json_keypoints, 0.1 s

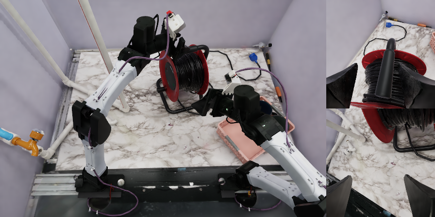R 243 -118 265, 72 56 -41, 31 -79 -52, 86. L 460 -45 371, 49 -86 -12, -87 -47 -15, 68. Camera -156 44 958, 48 -1 -88, -2 -100 1
{"right": {"points": [156.1, -185.0, 314.8, 226.2, -76.2, 293.3, 259.3, -160.3, 237.6]}, "left": {"points": [401.4, 58.6, 385.2, 422.2, -65.7, 364.1, 498.2, -24.3, 377.2]}}

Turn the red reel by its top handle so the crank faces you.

{"right": {"points": [156.1, -185.0, 314.8, 226.2, -76.2, 293.4, 259.3, -160.3, 237.7]}, "left": {"points": [406.2, 56.5, 375.5, 421.3, -67.0, 346.4, 499.3, -29.5, 359.6]}}
